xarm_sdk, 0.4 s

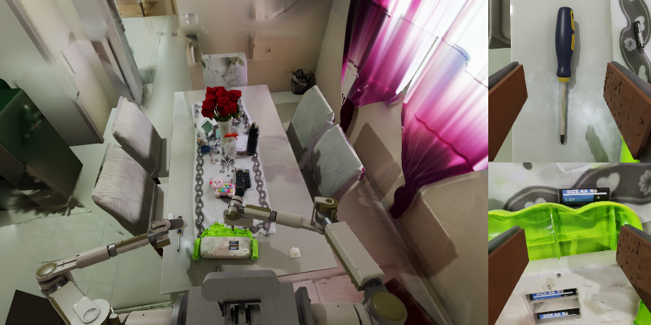R 481 3 76, 0 -1 -100, -17 -99 1, 60. L 488 336 129, 41 4 -91, 10 -100 0, 52. Camera -73 -2 1302, 64 -2 -77, -4 -100 0
right.set_servo_cartesian([481.1, 3.1, 76.2, 179.3, -0.1, -9.6])
right.set_gripper_position(607)
left.set_servo_cartesian([488.5, 336.3, 129.3, 180.0, -24.4, 5.5])
left.set_gripper_position(531)

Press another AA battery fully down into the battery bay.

right.set_servo_cartesian([529.0, -21.0, 76.5, 179.3, -0.2, -14.2])
right.set_gripper_position(617)
left.set_servo_cartesian([487.2, 337.3, 126.5, 180.3, -24.3, 5.4])
left.set_gripper_position(527)
